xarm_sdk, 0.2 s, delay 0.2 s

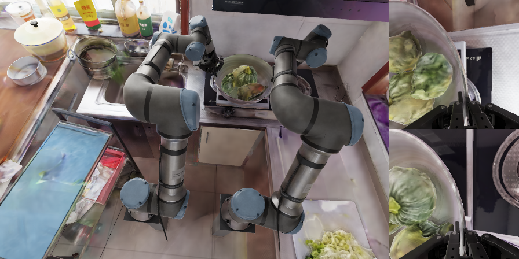R 662 -388 228, 0 34 -94, 0 -94 -34, 7. L 662 -70 232, 1 -34 -94, 1 94 -34, 7. Camera -188 -9 1055, 51 2 -86, 8 -100 2
right.set_servo_cartesian([662.1, -387.5, 228.4, -160.2, 0.2, -0.1])
right.set_gripper_position(72)
left.set_servo_cartesian([662.1, -69.8, 231.7, -159.9, 0.7, 179.8])
left.set_gripper_position(64)

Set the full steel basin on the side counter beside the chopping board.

right.set_servo_cartesian([641.2, -407.8, 266.1, -160.3, 0.1, -0.1])
right.set_gripper_position(0)
left.set_servo_cartesian([640.4, -89.3, 266.4, -160.0, 0.3, 179.7])
left.set_gripper_position(0)
